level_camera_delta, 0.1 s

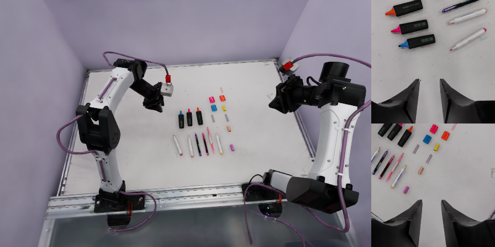R 300 584 409, -51 64 58, 75 0 66, 29. L -118 728 489, 67 74 -11, -15 -1 -99, 30. Camera 889, -2 87 48, 100 2 0

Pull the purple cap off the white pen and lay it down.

R495481494503495504501 L502480506499495492501
